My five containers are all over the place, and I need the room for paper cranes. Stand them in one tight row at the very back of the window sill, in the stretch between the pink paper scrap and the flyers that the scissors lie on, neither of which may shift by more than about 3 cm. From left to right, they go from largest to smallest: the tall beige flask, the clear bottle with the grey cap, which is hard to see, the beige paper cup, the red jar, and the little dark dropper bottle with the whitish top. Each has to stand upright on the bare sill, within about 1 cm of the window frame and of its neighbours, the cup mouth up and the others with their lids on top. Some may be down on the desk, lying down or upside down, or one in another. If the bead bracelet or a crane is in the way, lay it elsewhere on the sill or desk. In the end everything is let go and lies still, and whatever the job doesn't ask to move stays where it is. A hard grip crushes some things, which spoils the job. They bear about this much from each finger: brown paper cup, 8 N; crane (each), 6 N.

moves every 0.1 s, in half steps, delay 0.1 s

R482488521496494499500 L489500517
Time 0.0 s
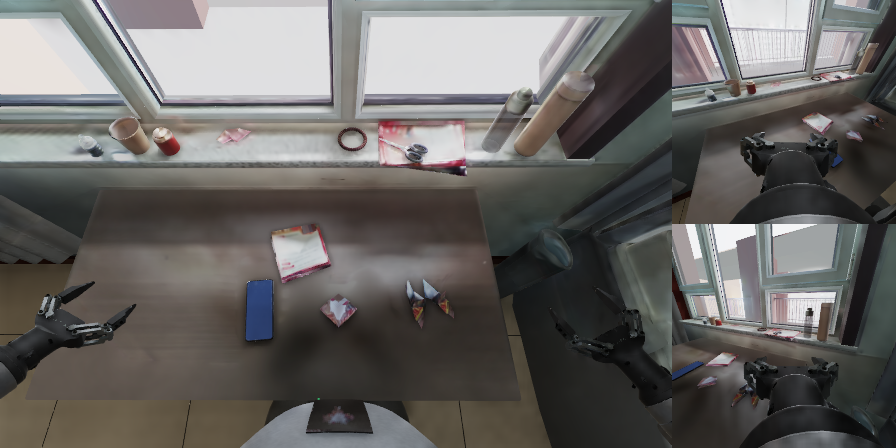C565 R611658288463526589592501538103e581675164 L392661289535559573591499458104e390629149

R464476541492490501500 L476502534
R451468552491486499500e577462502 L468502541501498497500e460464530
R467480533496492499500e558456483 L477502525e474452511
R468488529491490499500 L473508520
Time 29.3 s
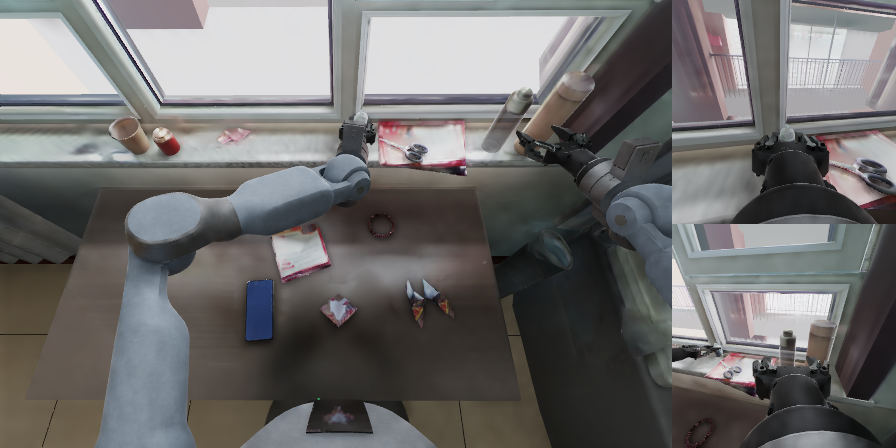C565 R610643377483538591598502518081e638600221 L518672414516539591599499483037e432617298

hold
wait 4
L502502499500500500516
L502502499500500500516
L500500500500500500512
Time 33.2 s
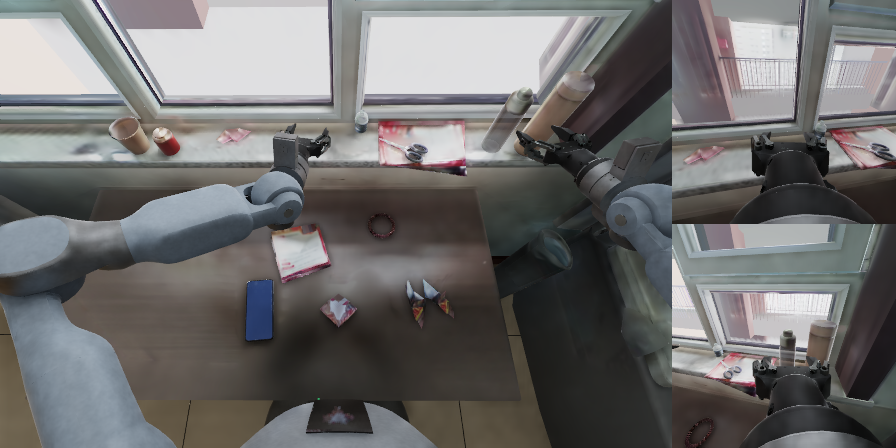C565 R610643377483538591598502518081e638600221 L482661395515539591599499484077e394607282

L451488477
L430490477
L464492483
L463492486
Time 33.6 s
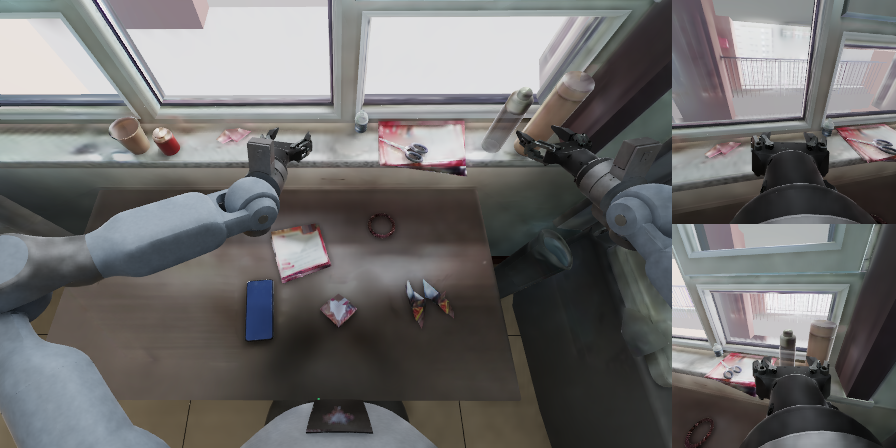C565 R610643377483538591598502518081e638600221 L471660391515539591599499484078e385605274

L451490482
L427490480
L463492486
L464494488
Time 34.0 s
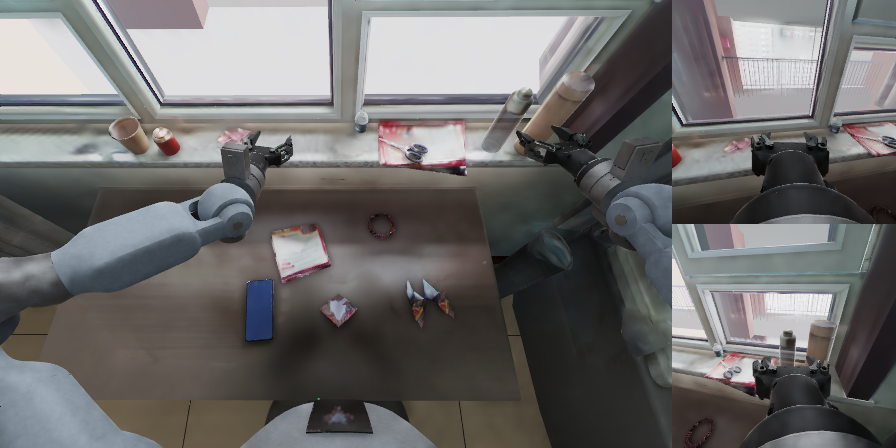C565 R610643377483538591598502518081e638600221 L460659387515539591599499484078e378605265

L450494484e465508451
L426494482e459508438
L460494489
L462494490
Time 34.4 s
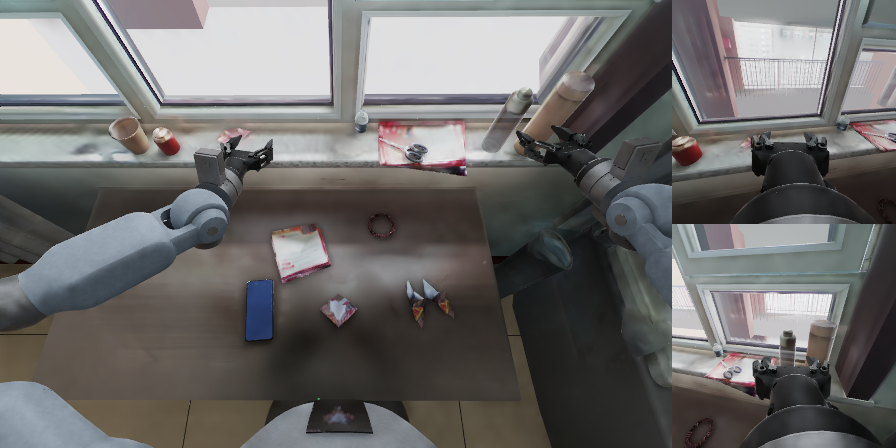C565 R610643377483538591598502518081e638600221 L449659384516539591599499484078e371606256

L447496487
L423498487
L456496490
L457494492
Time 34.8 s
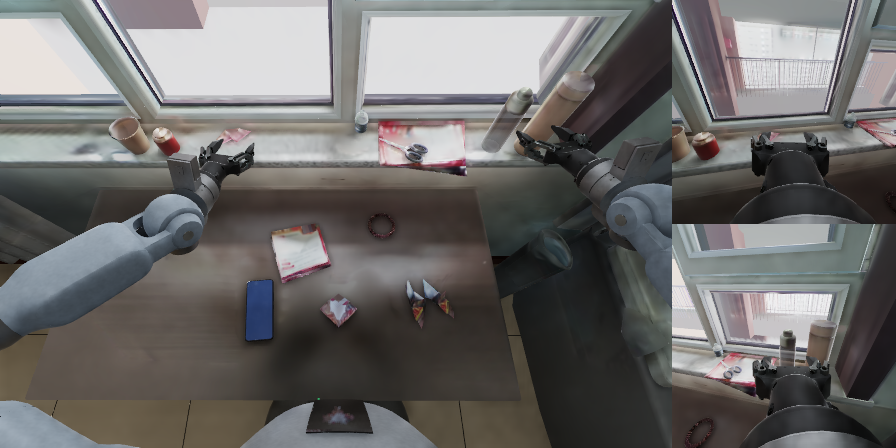C565 R610643377483538591598502518081e638600221 L438659381516539591599499484078e367606247

L448496491
L423500492
L450498497
L449500499
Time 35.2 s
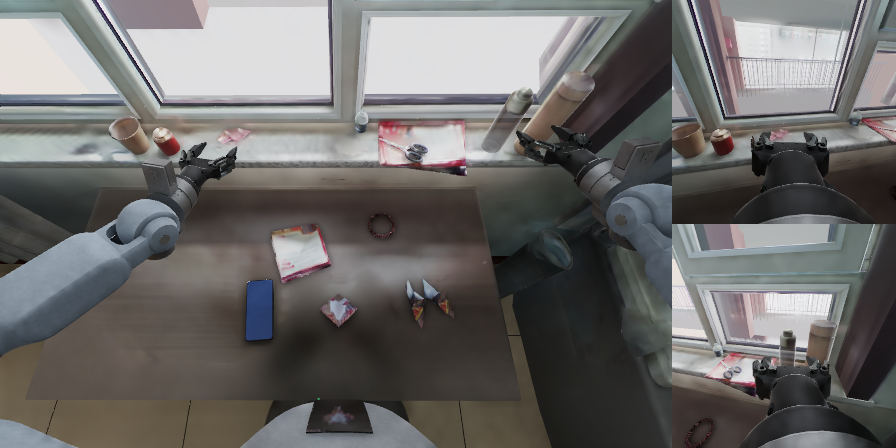C565 R610643377483538591598502518081e638600221 L427660379516539591599499483078e364607238

L442500498
L416504496
L447500500
L447500500
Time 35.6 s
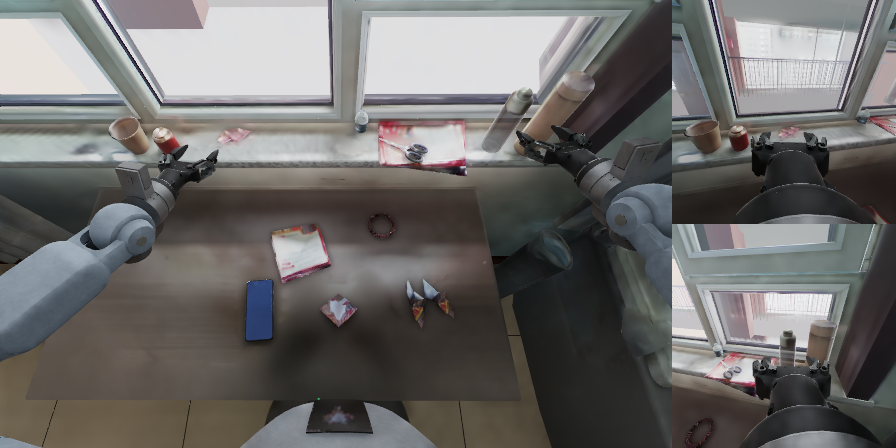C565 R610643377483538591598502518081e638600221 L416661378516539591599499483078e362607232

L440502498
L415506499
L446502503
L448502502
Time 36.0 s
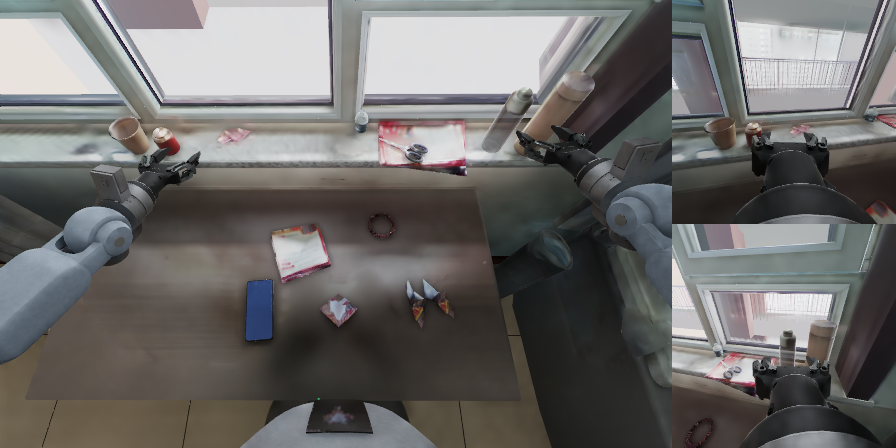C565 R610643377483538591598502518081e638600221 L404662377516539591599499483078e361608226

L438504499
L419506500
L443504501
L456502501
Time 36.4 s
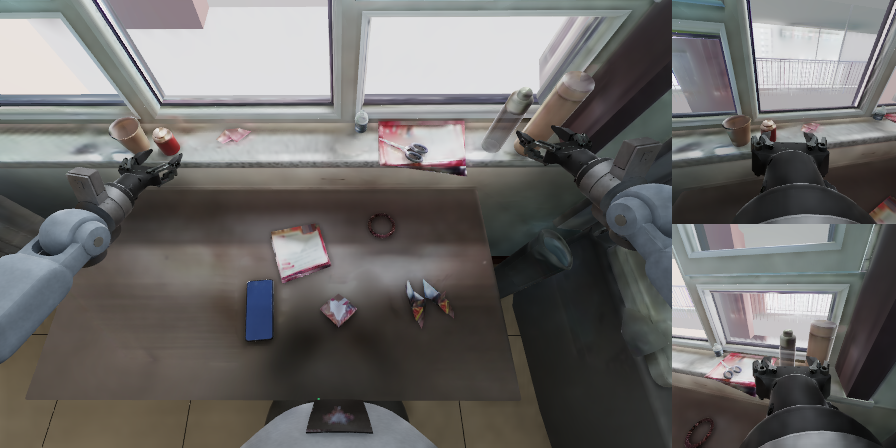C565 R610643377483538591598502518081e638600221 L393663377517539591598499483078e360608223

L460504500
L455504499
L466504500
L472502499
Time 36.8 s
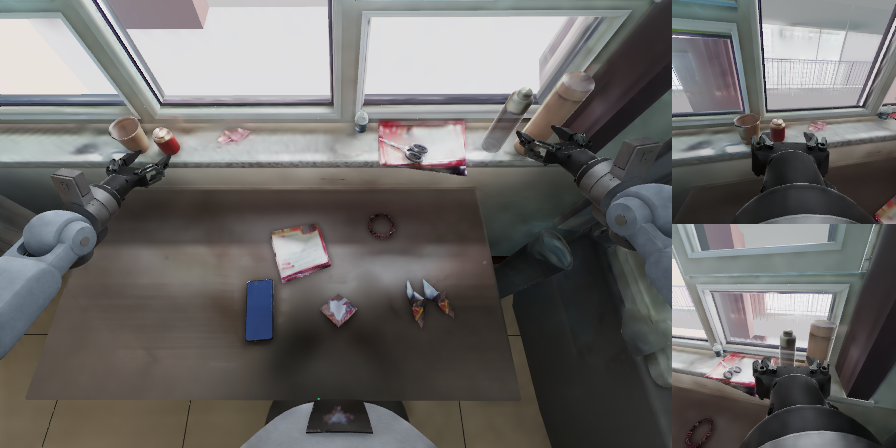C565 R610643377483538591598502518081e638600221 L387664377517539591598499482078e360609222

L477502500
L479502501
L483502500
L485502499
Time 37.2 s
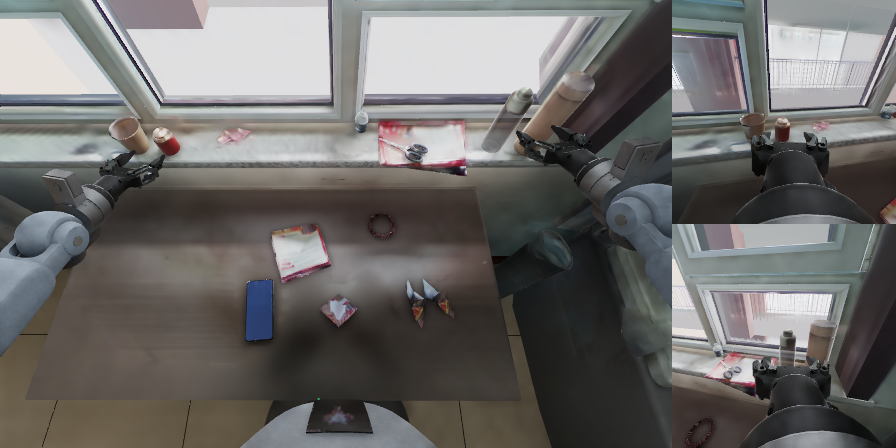C565 R610643377483538591598502518081e638600221 L384664376517539591598499482078e360609221

L485500501
L485500501
L485500501
L489500500
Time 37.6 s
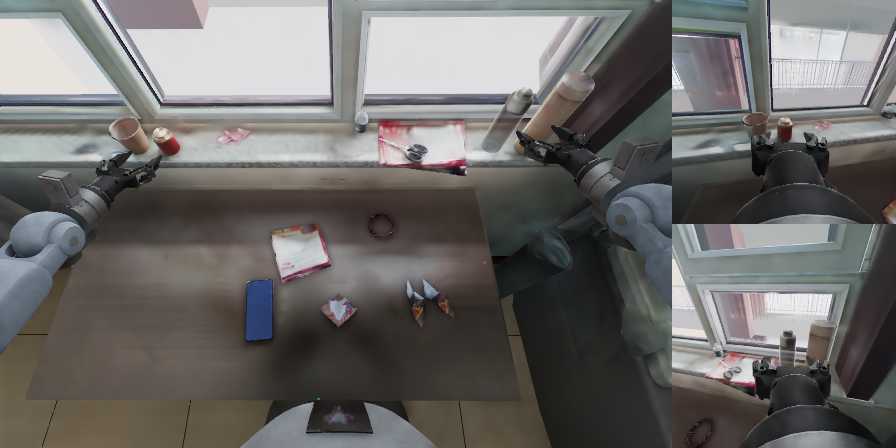C565 R610643377483538591598502518081e638600221 L382664376517539591598499482078e360609221

L494500500
hold
hold
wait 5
L504512528
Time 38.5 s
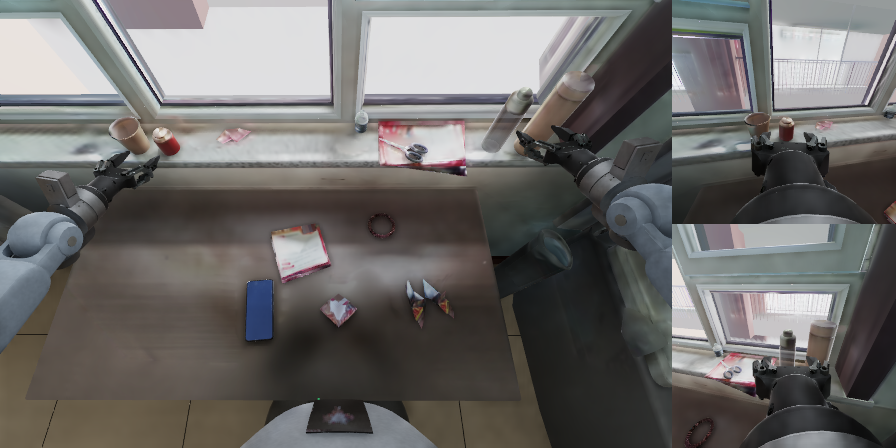C565 R610643377483538591598502518081e638600221 L381664376516539591598499483078e360609223

L509524554
L508520546
L499518539
L499518539
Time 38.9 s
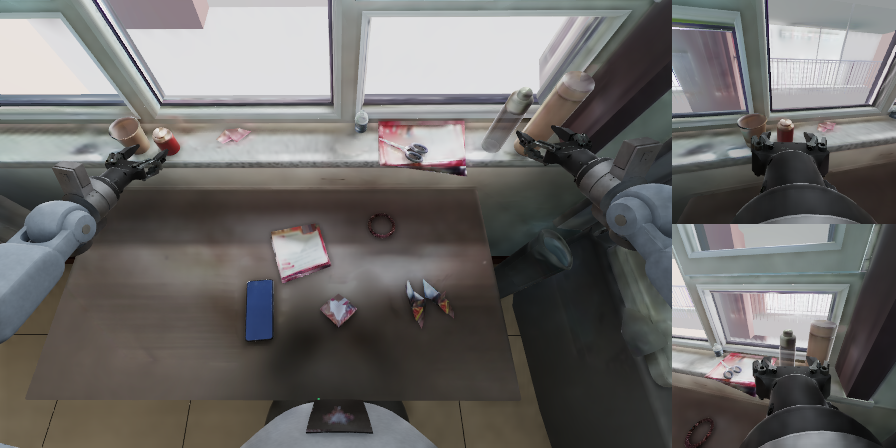C565 R610643377483538591598502518081e638600221 L382668385516538591598499483078e362608232

L507518538
L500510523
L499508520
L500508519
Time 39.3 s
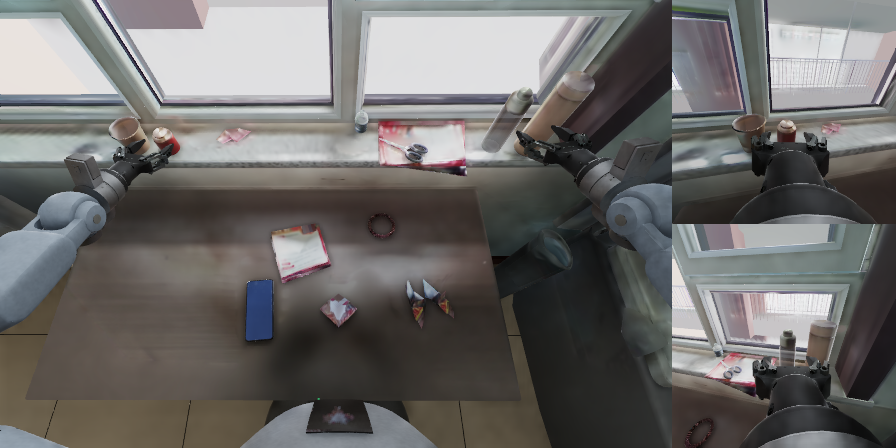C565 R610643377483538591598502518081e638600221 L383671391516539591598499483078e364609238

L502508518
L499506515
L500504513
L502504510
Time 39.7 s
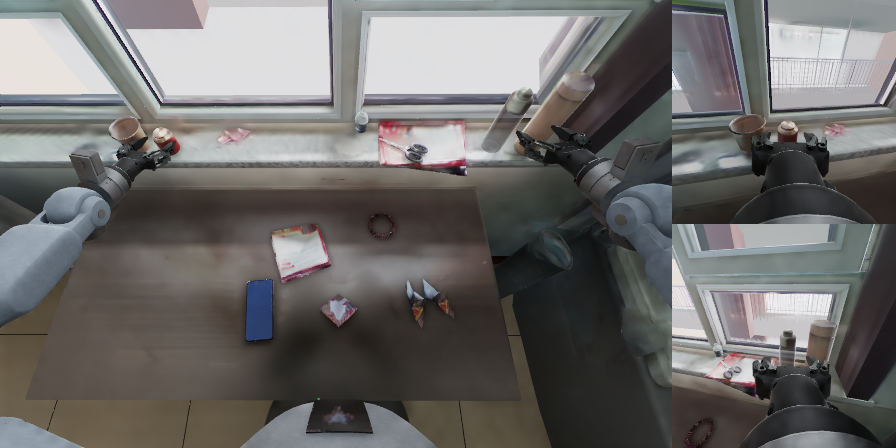C565 R610643377483538591598502518081e638600221 L384672395516539591598499482078e365609242

L502504510
L502504510
L502502510
L500502506
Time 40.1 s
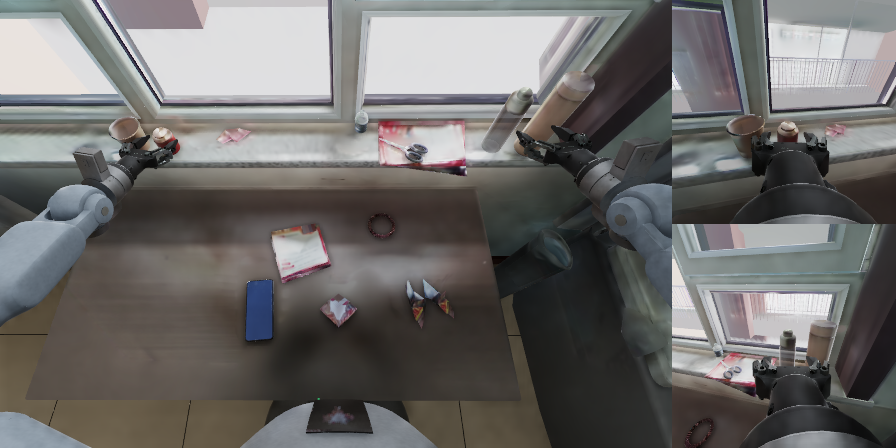C565 R610643377483538591598502518081e638600221 L384673396516539591598499482078e365609244

L501500504500500500492
L501500502500500500492
L503498501500500500484
L500498500500500500484
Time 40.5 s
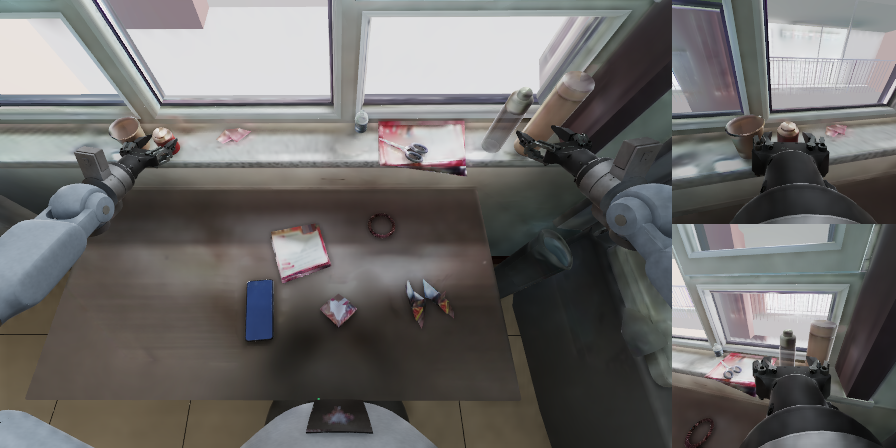C565 R610643377483538591598502518081e638600221 L384673397516539591598499482068e366609244

L502498499500500500484
L503500501500500500484
L502500499500500500484
L500498500500500500484
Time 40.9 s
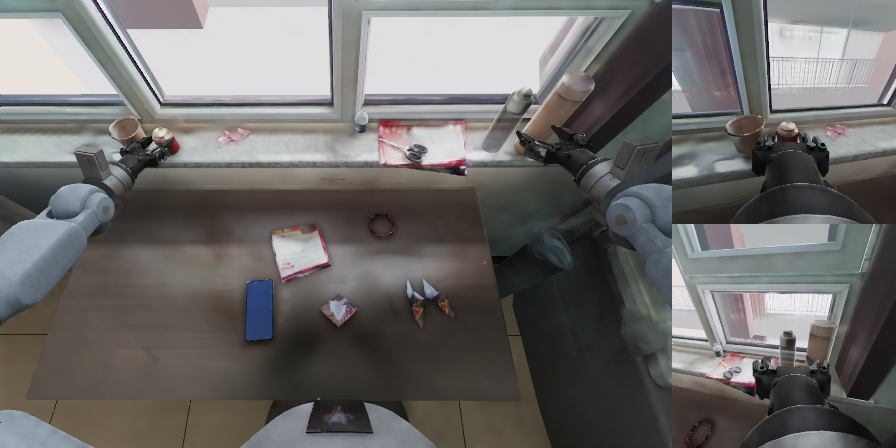C565 R610643377483538591598502518081e638600221 L384673397516539591598499482050e366609244

L500500500500500500484
L500500500500500500492
L500500500500502500492
L500500500500502500492
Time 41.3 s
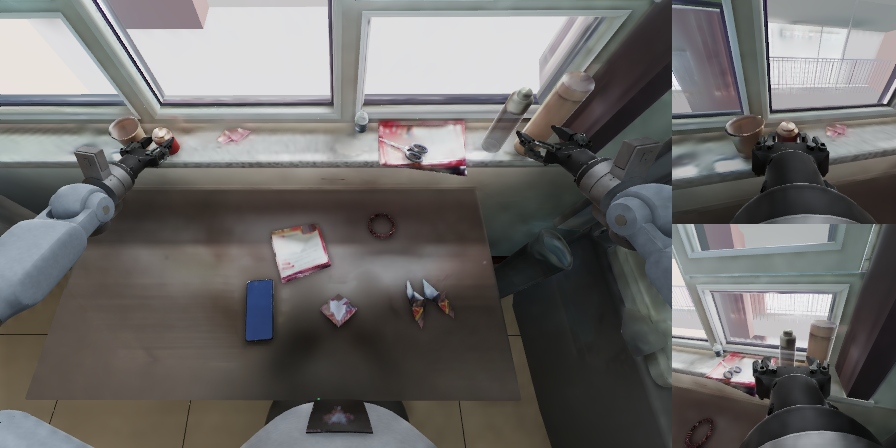C565 R610643377483538591598502518081e638600221 L385673397517539591598499482050e366609244

hold
hold
hold
hold
